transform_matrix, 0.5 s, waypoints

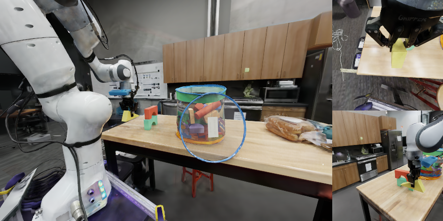R 355 182 118, -1 0 -100, 22 -97 0, 36. Camera -163 -468 308, 81 55 -21, 55 -83 -4
matrix: 0.975 0.223 -0.015 0.355 0.223 -0.975 0.001 0.182 -0.014 -0.004 -1.000 0.118; gripper: 0.036

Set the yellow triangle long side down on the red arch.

matrix: 0.975 0.223 0.003 0.430 0.223 -0.975 0.001 0.155 0.003 -0.001 -1.000 0.210; gripper: 0.000
